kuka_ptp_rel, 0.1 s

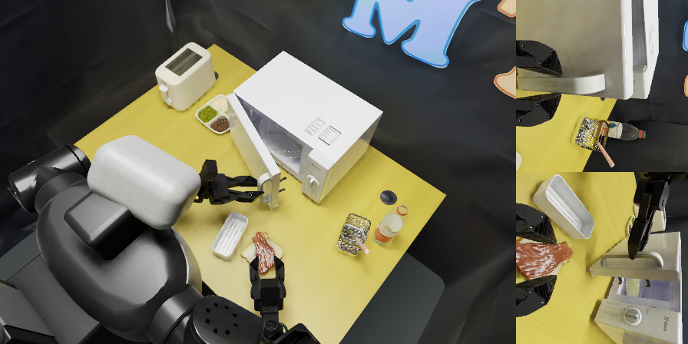R joints -60 -70 134 -120 -39 -28 -33, 278 -118 98, 65 62 -43, 69 -72 0, 44. L joints 6 42 -34 -126 32 21 12, 420 36 154, 75 -56 -35, -60 -80 0, 24. Camera 16 -332 1194, 37 34 -86, 67 -74 -1

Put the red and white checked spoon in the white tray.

R: GRIP(44.1)
L: PTP_REL {A1 -0.87, A2 -1.19, A3 -0.49, A4 0.53, A5 -0.46, A6 0.74, A7 0.80}
L: GRIP(0.0)
